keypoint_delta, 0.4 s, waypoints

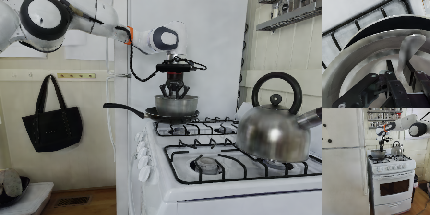R 59 132 823, -1 100 0, -96 -1 29, 22. Camera 244, 0 17 98, 100 -3 0

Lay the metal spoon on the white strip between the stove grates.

R495501500482500506524501494
